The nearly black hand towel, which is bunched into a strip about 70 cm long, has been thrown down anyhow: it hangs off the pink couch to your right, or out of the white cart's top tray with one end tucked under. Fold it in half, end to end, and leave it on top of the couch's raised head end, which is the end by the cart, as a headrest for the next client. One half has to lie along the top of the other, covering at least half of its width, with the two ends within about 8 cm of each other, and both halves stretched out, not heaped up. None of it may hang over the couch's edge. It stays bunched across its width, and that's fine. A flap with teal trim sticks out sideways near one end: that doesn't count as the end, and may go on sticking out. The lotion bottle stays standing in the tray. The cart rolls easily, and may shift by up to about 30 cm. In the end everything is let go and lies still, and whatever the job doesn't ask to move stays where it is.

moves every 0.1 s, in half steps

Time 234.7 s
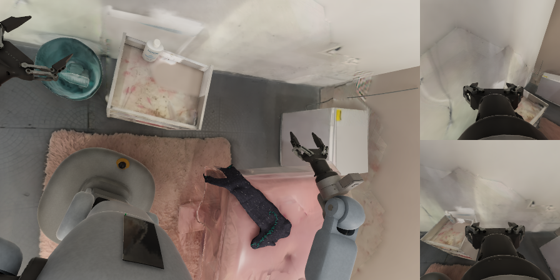C614 R662655250502559581600501497103e625611106 L477658306564530570574498433104e398664171

R491500505500498500500e503496503
R466502520497490497500e510484514
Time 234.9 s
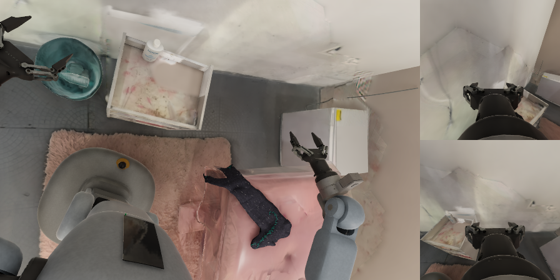C614 R660656251501560580600500498103e625610107 L477658306564530570574498433104e398664171

R432506538492480494500e521466531
R395510549487468491500e528448546
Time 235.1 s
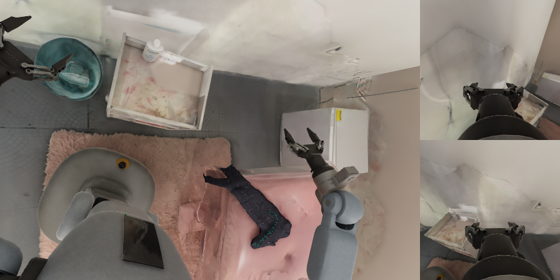C614 R653656255497562578600498506103e628606110 L477658306564530570574498433104e398664171

R370518548485462490500e531432558
R354532535478458488500e528418569
